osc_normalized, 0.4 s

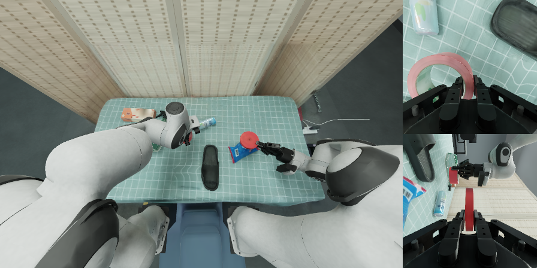R 374 -314 195, 43 90 0, 0 0 100, 15. L 428 76 111, -3 -2 -100, -93 -37 3, 16. Camera 150 -21 876, 38 1 -92, 1 -100 -1

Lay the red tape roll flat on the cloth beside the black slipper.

[0.000, 0.000, 0.000, 0.000, 0.000, 0.000, 1.00, -0.030, -0.055, -0.291, 0.005, 0.006, 0.007, 0.99]
